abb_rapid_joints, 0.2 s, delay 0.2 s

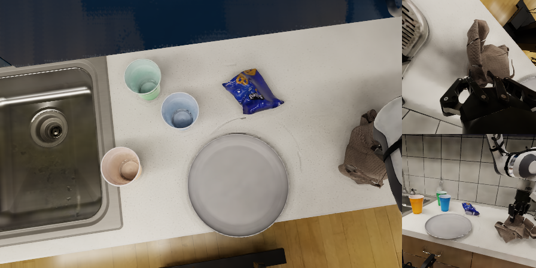R joints -33 36 -10 -99 13 134 -91, 506 -435 90, 4 5 -100, -63 78 1, 49. Camera 441 23 907, 18 -3 -98, -14 -99 0
MoveAbsJ [-32.8,36.0,-9.9,-99.4,13.0,134.0,-91.4], vmax, fine, tool0;
g_MoveTo 49.1;

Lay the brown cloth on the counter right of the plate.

MoveAbsJ [-34.3,40.6,-9.4,-93.9,13.3,133.7,-92.1], vmax, fine, tool0;
g_MoveTo 9.4;
